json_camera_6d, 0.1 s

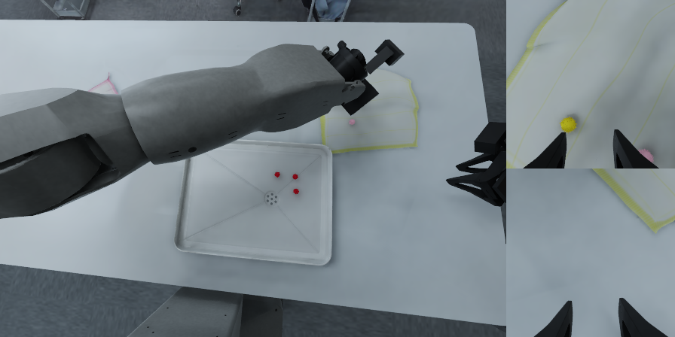R 413 13 400, -16 -1 99, 68 -73 10, 34. L 254 -190 509, 52 -16 84, 56 80 -20, 33. Camera 541, -7 -19 -98
{"right": {"position": [0.413, 0.013, 0.400], "rotation": [-0.720, -0.683, -0.120, 0.675, -0.730, 0.104], "gripper": 0.034}, "left": {"position": [0.254, -0.190, 0.509], "rotation": [0.640, -0.573, -0.512, 0.562, 0.803, -0.197], "gripper": 0.033}}

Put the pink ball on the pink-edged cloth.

{"right": {"position": [0.413, 0.014, 0.400], "rotation": [-0.721, -0.682, -0.122, 0.674, -0.731, 0.104], "gripper": 0.034}, "left": {"position": [0.253, -0.180, 0.505], "rotation": [0.661, -0.581, -0.475, 0.564, 0.802, -0.195], "gripper": 0.024}}
